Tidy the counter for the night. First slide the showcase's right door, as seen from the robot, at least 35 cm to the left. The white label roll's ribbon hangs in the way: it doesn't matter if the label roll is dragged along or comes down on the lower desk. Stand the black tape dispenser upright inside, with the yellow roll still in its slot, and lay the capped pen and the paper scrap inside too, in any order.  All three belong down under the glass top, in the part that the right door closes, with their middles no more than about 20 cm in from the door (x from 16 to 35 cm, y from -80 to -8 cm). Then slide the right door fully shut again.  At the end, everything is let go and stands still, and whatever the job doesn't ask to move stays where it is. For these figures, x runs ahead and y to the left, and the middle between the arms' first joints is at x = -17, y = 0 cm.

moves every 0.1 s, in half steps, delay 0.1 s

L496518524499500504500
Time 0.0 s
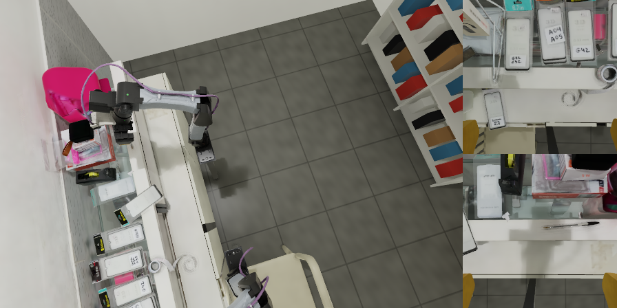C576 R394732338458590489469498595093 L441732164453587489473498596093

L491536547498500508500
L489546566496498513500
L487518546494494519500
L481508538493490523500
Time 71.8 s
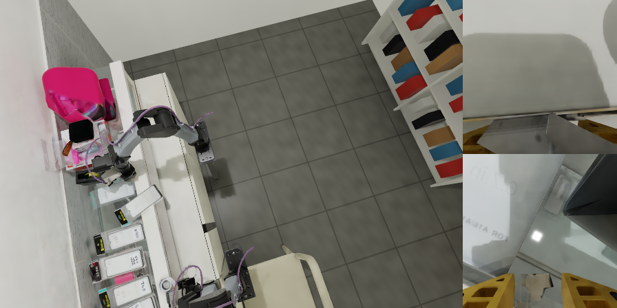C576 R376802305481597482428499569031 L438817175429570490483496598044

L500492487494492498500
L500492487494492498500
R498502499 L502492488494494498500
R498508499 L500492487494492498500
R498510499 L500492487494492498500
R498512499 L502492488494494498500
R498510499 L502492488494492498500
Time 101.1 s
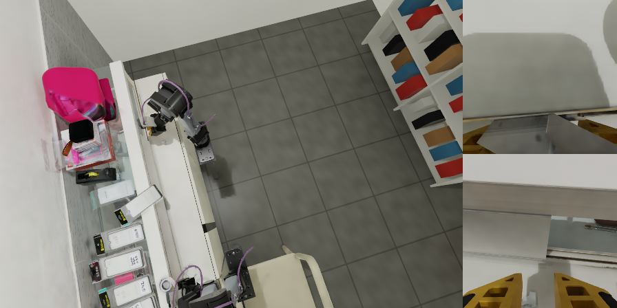C576 R395814362433568471460499592019 L438817175429570490483496598044

R531536489494528479500 L500492487494492498500
R536540493497540476500 L500492487494492498500
R530538497500546475494 L502492488494492498500
R526534504504550476500 L500492487494492498500
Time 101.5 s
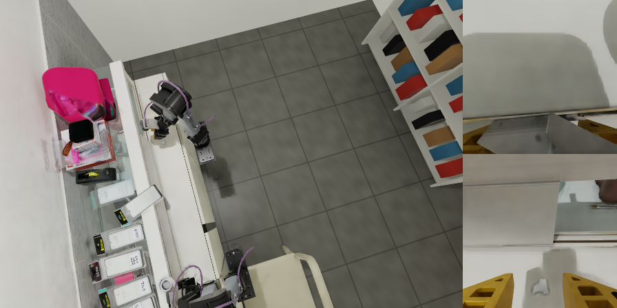C576 R401819360438575478473505596030 L438817175429570490483496598044

R523530512506554477500 L500492487494492498500
R523530514505556478505 L500492487494492498500
R521530513505558478505 L500492487494492498500
R517534512502560480505 L500492487494492498500
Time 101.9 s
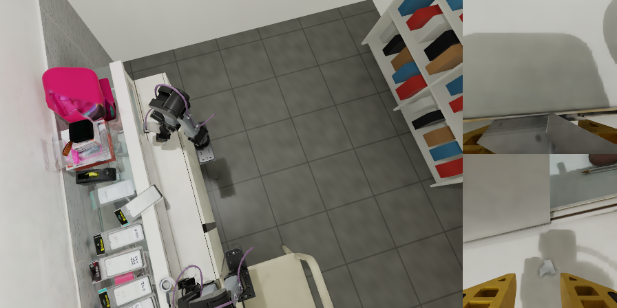C576 R404824359444583493495505600031 L438817175429570490483496598044

R515536511499560479500 L500492487494492498500
R515538511496562480500 L500492487494492498500
R511534512497562482500 L502492488494492498500
R501532511499562485500 L500492487494492498500
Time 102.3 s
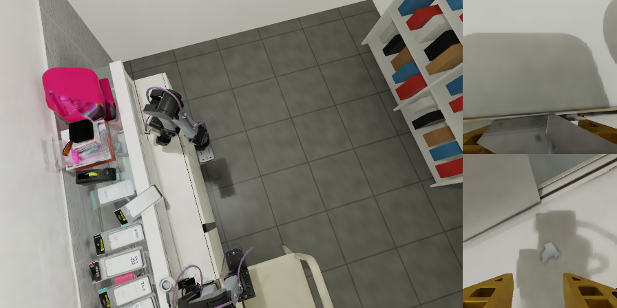C576 R407830358456590502519507598033 L438817175429570490483496598044

R496530511498562487500 L500492487494492498500
R501530511496562486500 L500492487494492498500
R512534508495562482500 L500492487494492498500
R522540505495562477505 L500492487494492498500
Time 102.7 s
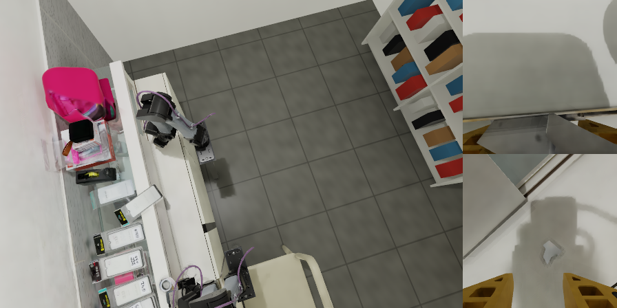C576 R405834358462592510544509589033 L438817175429570490483496598044

R527542502495560475505 L502492488494492498500
R531542502496560473500 L500492487494492498500
R533542502496560473500 L500492487494492498500
R535540503499556472500 L500492487494492498500
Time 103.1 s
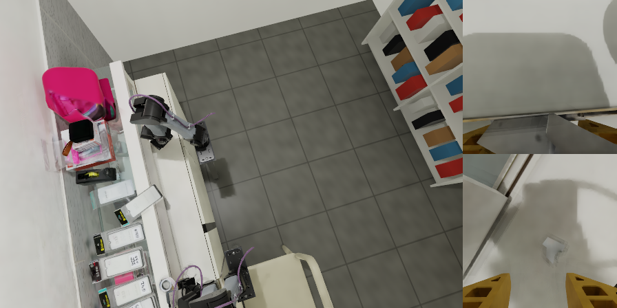C576 R404839357474596513566508575037 L438817175429570490483496598044

R537536502500550475500 L500492487494492498500
R539532502500542475500 L500492487494494498500
R539522502502530480500 L500492487494492498500
R539522504502526480500 L500492487494492498500
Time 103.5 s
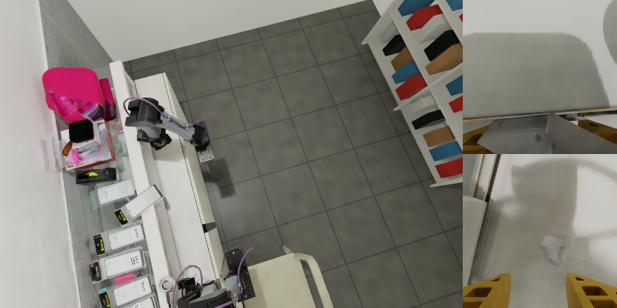C576 R404843356481597513580507560037 L438817175429570490483496598044

R542524501504526476500 L502492488494492498500
R546530500503528472500 L500492487494492498500
R555536499502526467500 L500492487494492498500
R572538498502520463500 L500492487494492498500
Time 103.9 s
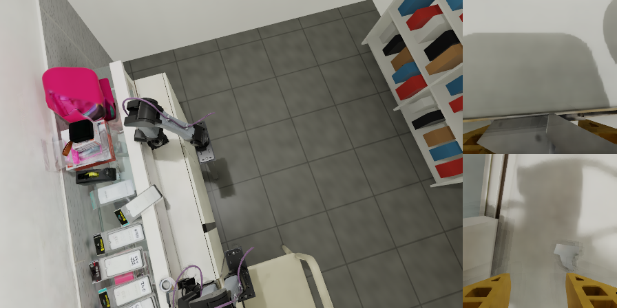C576 R399843357478597513586513549037 L438817175429570490483496598044

R583538498503512459500 L500492487494492498500
R500500500500500500500 L500492487494494498500
R500500500500500500500 L500492487494492498500
R504500499 L500492487494492498500
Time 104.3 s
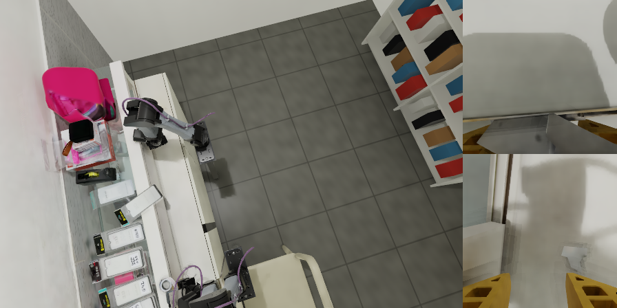C576 R398843356477597513587514547037 L438817175429570490483496598044

R507500498 L500492487494492498500
R506500500 L500492487494492498500
R530492505 L502492488494492498500
R547486509 L502492488494494498500
R555482512 L500492487494492498500
R545482510504484499500 L500492487494492498500
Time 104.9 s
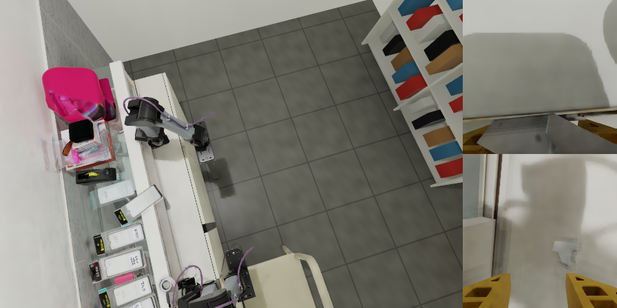C576 R404842357479597512587513547037 L438817175429570490483496598044

R527486509507470504500 L500492487494492498500
R518492508510456508500 L502492488494492498500
R509496505512450508500 L500492487494492498500
R499498504511444510500 L500492487494492498500
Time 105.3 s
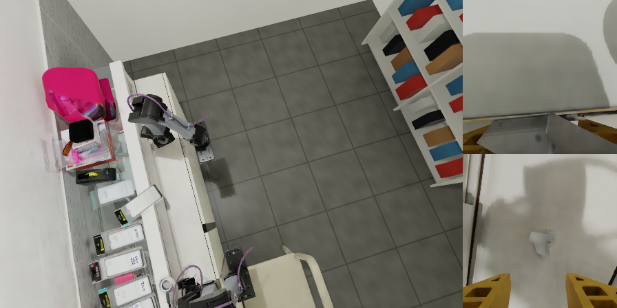C576 R408841359476597511580513559037 L438817175429570490483496598044

R495500503512442508500 L500492487494492498500
R504506501513442506500 L500492487494492498500
R509510499513440504500 L502492488494492498500
R511510497513440504500 L502492488494492498500
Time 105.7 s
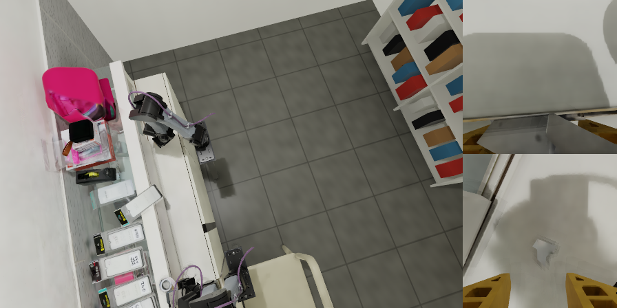C576 R407841360469595509561513578037 L438817175429570490483496598044

R507508498513440506500 L500492487494494498500
R505506497513440506500 L500492487494494498500
R506506496513438506500 L500492487494492498500
R508506494513438506500 L500492487494492498500
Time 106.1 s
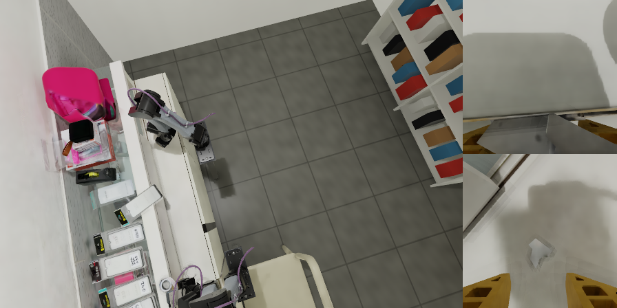C576 R407842361465593505539509592037 L438817175429570490483496598044

R508506494511438506500 L500492487494492498500
R509506492511438506500 L502492488494492498500
R509508490511438506500 L500492487494492498500
R513508487511438506500 L502492488494494498500
